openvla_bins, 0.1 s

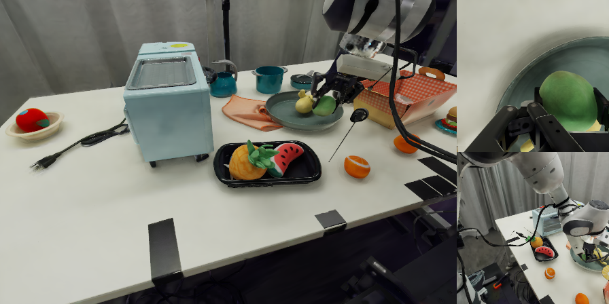R 287 -134 673, -18 69 70, -98 -21 -4, 53. Camera 388, -3 -79 -62

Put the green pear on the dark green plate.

128 130 130 128 128 129 38
